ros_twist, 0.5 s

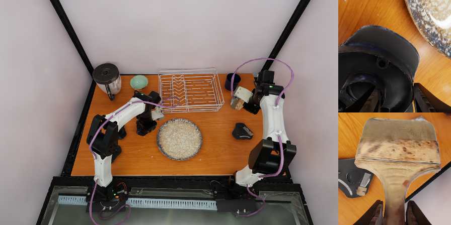R 356 -396 220, 40 -11 -91, 74 -54 39, 18. L 312 117 75, -5 5 -100, -80 -60 1, 30. Camera -155 -12 967, 54 1 -84, -1 -100 -2

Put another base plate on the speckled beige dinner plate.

right_twist: {linear: {x: 0.000, y: 0.000, z: 0.000}, angular: {x: 0.00, y: 0.00, z: 0.00}}
right_gripper: {position: 0.000}
left_twist: {linear: {x: -0.146, y: -0.179, z: 0.002}, angular: {x: 0.06, y: 0.16, z: 0.12}}
left_gripper: {position: 0.000}
